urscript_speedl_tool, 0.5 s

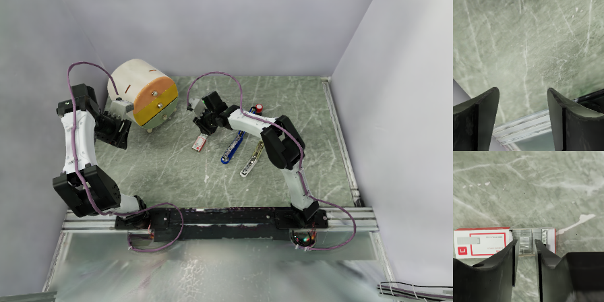R -94 886 570, -62 73 30, 42 -2 91, 19. L -387 757 428, 15 94 29, 91 -2 -41, 52. Camera 936, 1 89 46, 100 -1 0

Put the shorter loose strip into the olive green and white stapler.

speedl(in_tool([-0.001, -0.001, 0.001, -0.01, -0.01, -0.01]), a=5) # right
rq_move(201) # right
speedl(in_tool([0.000, 0.000, 0.000, 0.00, 0.00, 0.00]), a=5) # left
rq_move(100) # left
